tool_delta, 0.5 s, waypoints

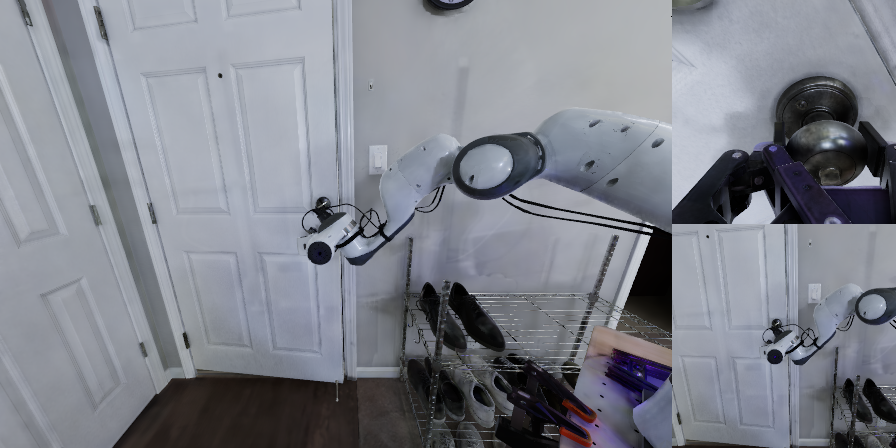R -65 299 875, -4 20 98, 78 62 -9, 55. Camera 473, -1 27 96, 100 4 0

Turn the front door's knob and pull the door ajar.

R466491395489509506460
